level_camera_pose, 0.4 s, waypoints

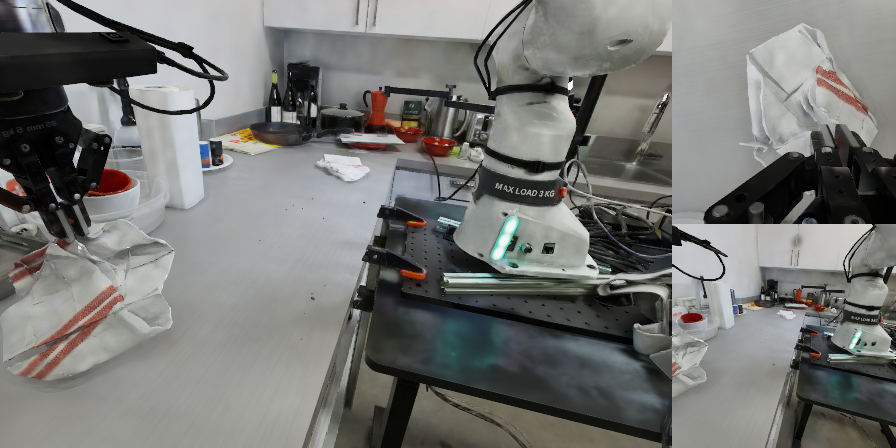R -262 174 297, 6 100 6, -44 8 -89, 9. Camera 373, 3 45 89, 100 -7 0
R435544324506600506456508411009

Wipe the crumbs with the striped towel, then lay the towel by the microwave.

R431557321505599509453511412000
